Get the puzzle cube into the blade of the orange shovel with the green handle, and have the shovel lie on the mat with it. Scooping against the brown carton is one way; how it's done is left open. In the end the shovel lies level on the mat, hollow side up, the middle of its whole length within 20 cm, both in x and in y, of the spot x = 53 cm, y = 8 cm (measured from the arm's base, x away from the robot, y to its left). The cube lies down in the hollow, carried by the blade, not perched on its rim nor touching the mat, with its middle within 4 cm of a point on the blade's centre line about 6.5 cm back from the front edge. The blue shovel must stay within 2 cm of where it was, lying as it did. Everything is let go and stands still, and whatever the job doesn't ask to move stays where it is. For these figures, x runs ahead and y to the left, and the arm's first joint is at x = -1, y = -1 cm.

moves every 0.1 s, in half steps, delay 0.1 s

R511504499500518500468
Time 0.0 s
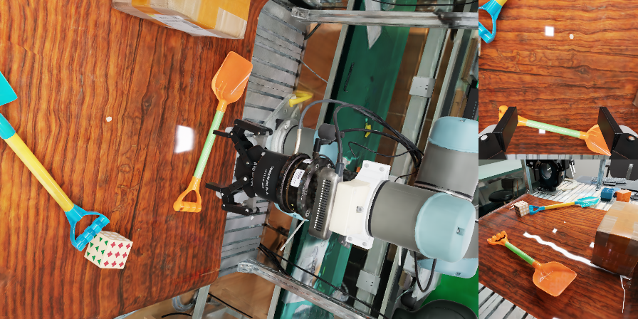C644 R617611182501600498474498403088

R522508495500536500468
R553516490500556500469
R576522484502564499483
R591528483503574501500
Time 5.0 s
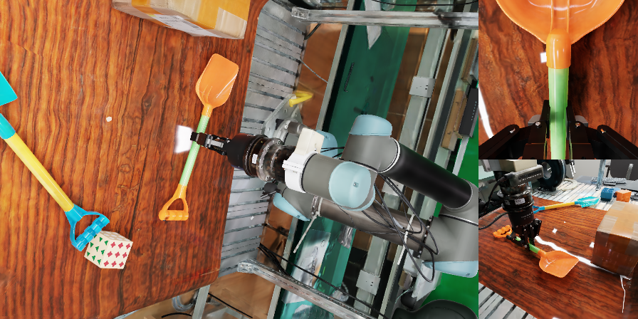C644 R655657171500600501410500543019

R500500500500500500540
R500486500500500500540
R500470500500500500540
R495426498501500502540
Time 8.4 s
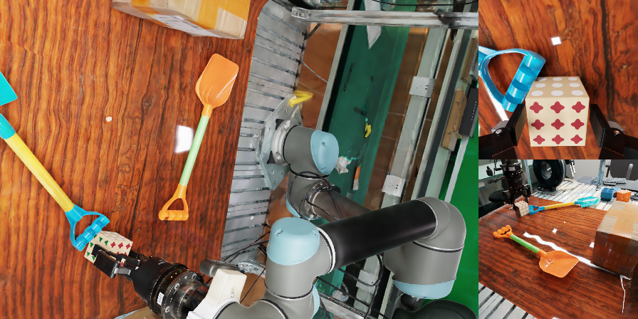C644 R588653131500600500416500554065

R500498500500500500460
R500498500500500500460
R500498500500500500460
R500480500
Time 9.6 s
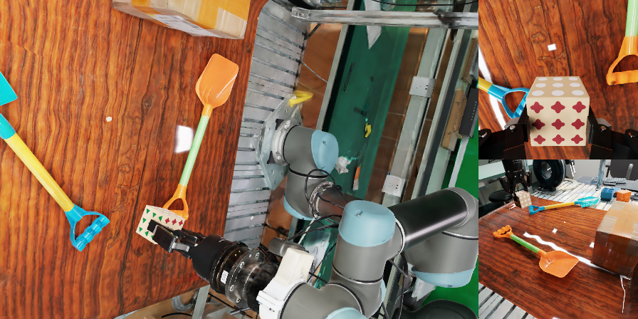C644 R608632147504600505415501553056

R616498601516494491490
R616498601518492491490
R617498600520492491490
R617498600520492491490
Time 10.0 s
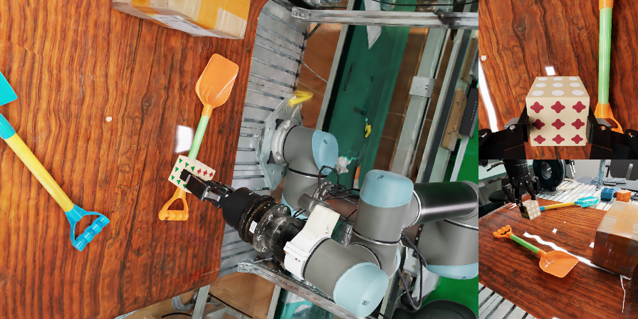C644 R629632166509598516413500549056

R618500602518492491490
R617500600518494491490
R617500600518494491490
R605510589516494491490
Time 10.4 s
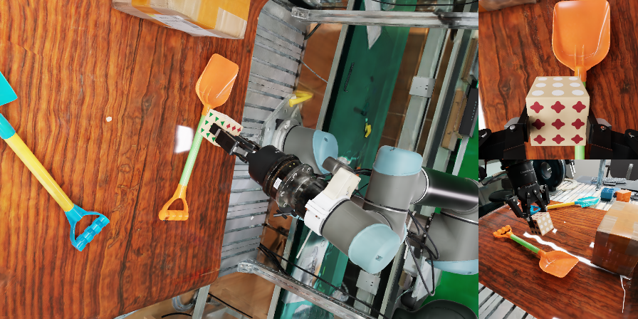C644 R654632187515594530410500544056

R594520581512494493490
R559528550509496495490
R533530528508498498490
R508520507
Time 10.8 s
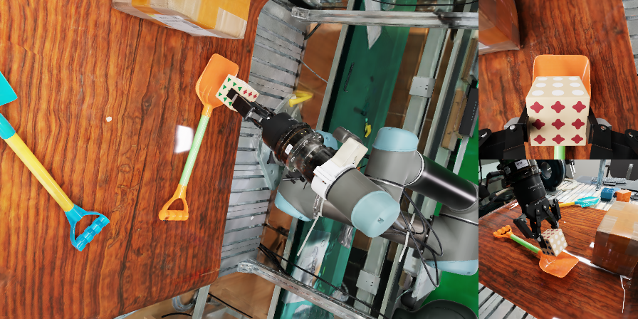C644 R666636197517592536409500542056

R504510503
hold
hold
R501508502
R501516502
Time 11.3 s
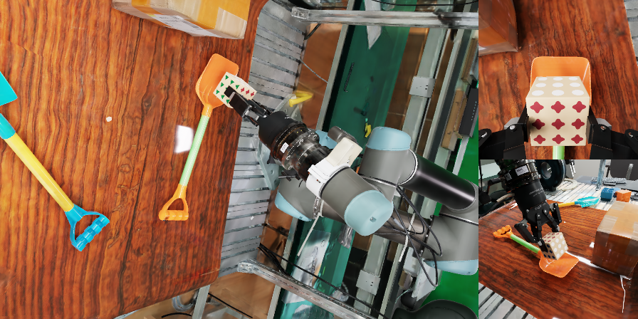C644 R667637198517591537409500541056

R501538502
R501552502
R501554502
R501544502
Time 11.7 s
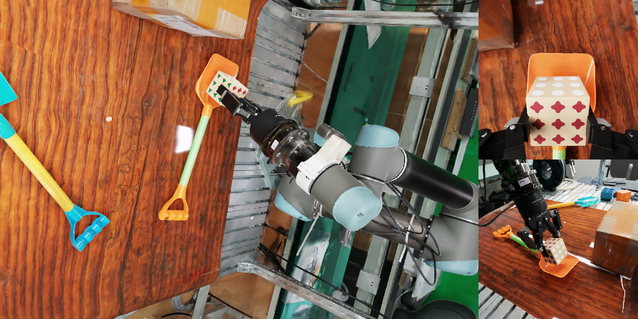C644 R667645198517591537409500541056

R503528501
R503520501
R501508502
R501506502
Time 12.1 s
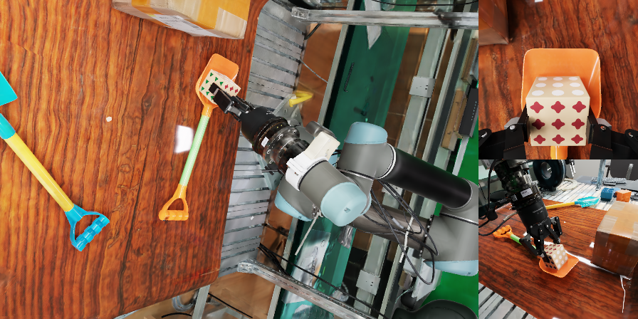C644 R667649198517591537409500541056

hold
hold
R500500500499500498532
R500500500499500498532
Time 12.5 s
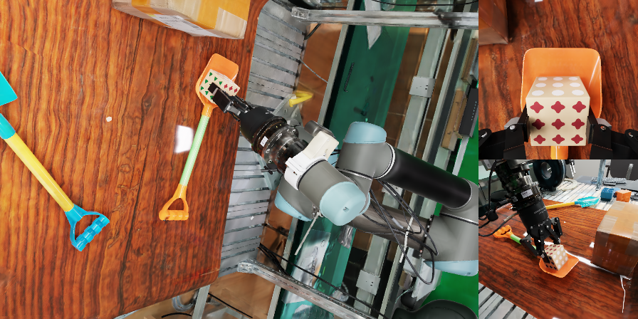C644 R667649198517591537409500541056

R498488496499500498532
R495476491500500500526
R488442477500500500513
R484418466
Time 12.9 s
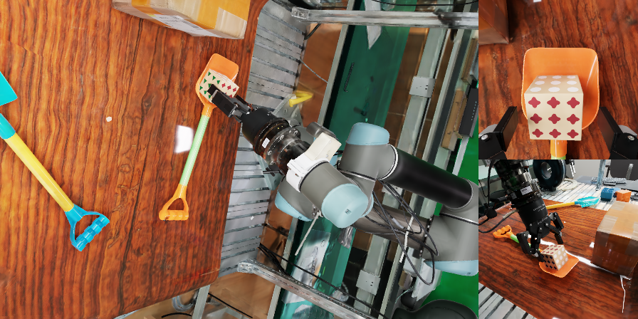C644 R666645196518591537409501541088

R480398459
R480394459
R483418468
R489444479
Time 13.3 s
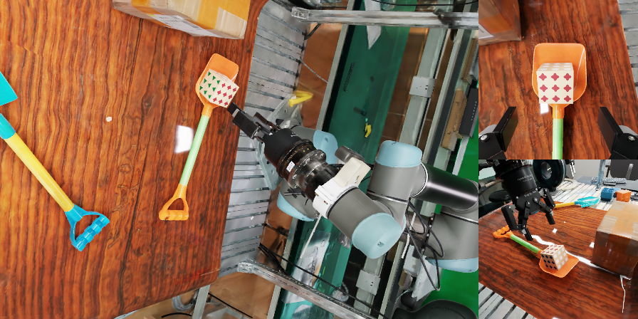C644 R663627189517591537409501541088

R497476490
R498488496
hold
hold
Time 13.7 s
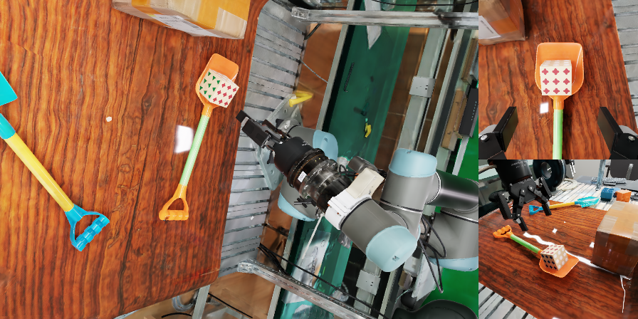C644 R662624188517591537409501541088

hold
hold
hold
hold
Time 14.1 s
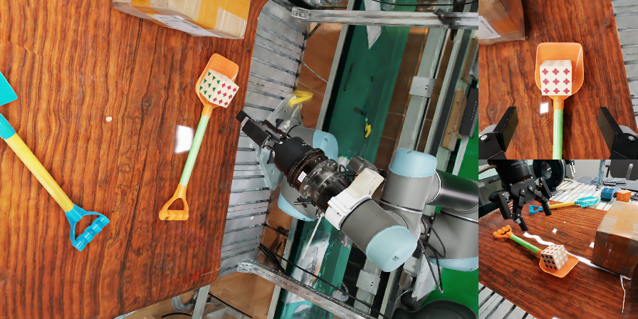C644 R662624188517591537409501541088

hold
hold
hold
hold
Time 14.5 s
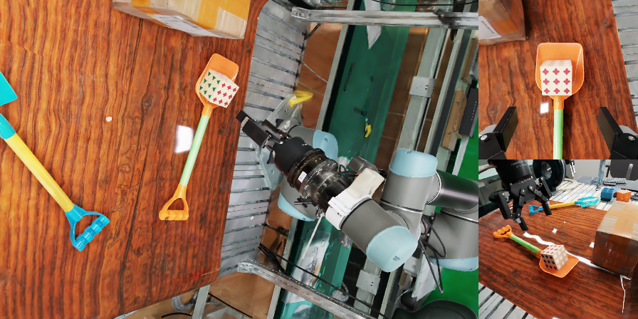C644 R662624188517591537409501541088

hold
hold
hold
hold
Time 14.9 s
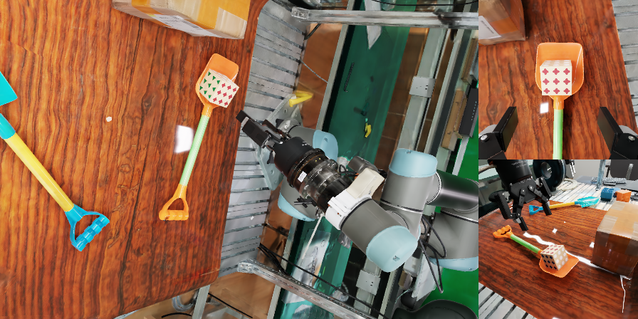C644 R662624188517591537409501541088

done
